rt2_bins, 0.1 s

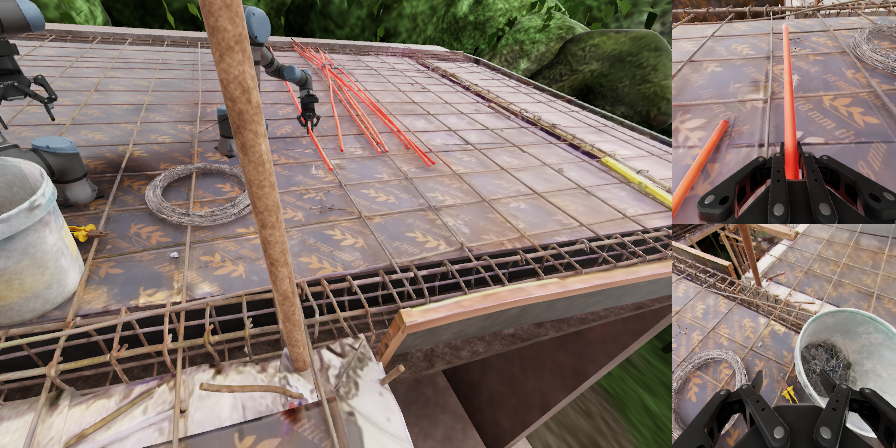R 371 -404 426, 49 2 -87, 0 -100 -2, 88. L 198 704 88, 54 -32 -78, -52 -86 0, 21. Camera 1401 -472 796, -49 61 -62, 72 68 10

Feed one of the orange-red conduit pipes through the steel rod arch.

0 128 128 128 128 128 128 0 132 125 128 128 128 128 255
